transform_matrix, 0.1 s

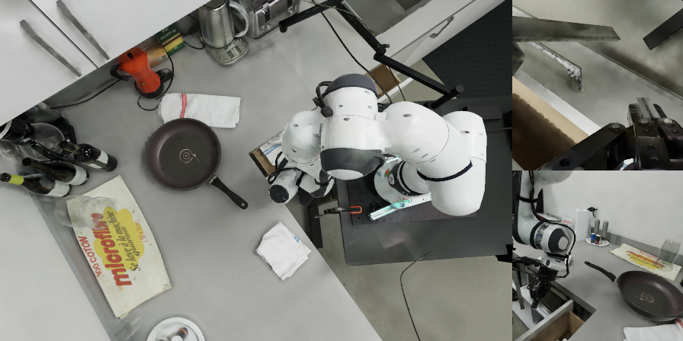R 284 -101 218, -40 -36 -84, 50 69 -53, 0. Camera 500 114 1448, -1 -19 -98, -100 7 0
matrix: -0.767 0.500 -0.402 0.284 0.634 0.686 -0.356 -0.101 0.097 -0.528 -0.844 0.218; gripper: 0.000

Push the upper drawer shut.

matrix: -0.705 0.577 -0.412 0.286 0.709 0.554 -0.436 -0.121 -0.023 -0.600 -0.800 0.151
